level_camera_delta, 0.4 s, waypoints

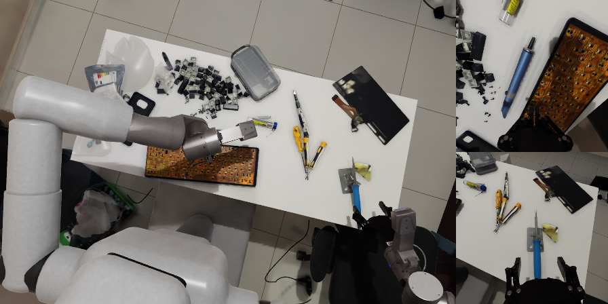R 394 913 -76, -12 74 67, 99 0 17, 69. L -73 976 108, -1 100 5, 30 5 -95, 2. Camera 1024, -1 100 9, 100 1 0

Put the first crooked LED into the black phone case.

R500500500500500500501 L358500515496554501499
